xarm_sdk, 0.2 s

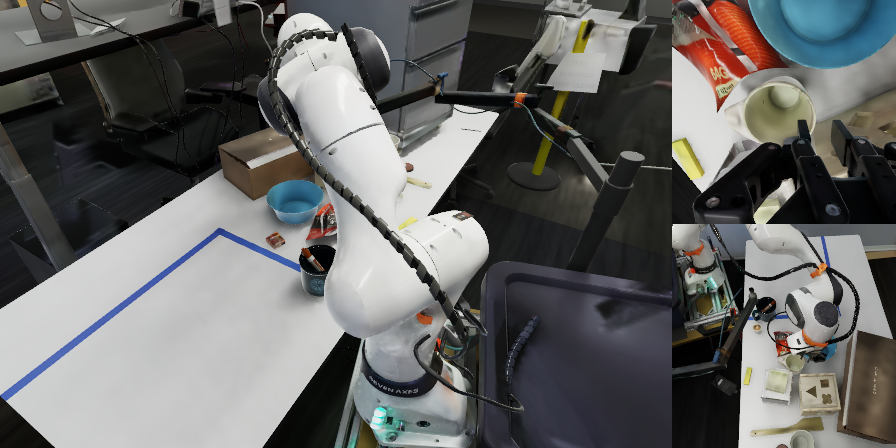R 645 287 166, -6 -6 -100, 71 70 -8, 26. Camera -412 -4 797, 75 20 -63, 26 -97 0
arm.set_servo_cartesian([645.0, 286.6, 165.6, -175.3, 0.2, 134.4])
arm.set_gripper_position(244)

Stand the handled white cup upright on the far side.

arm.set_servo_cartesian([646.3, 287.3, 138.5, -175.3, 0.1, 143.1])
arm.set_gripper_position(248)
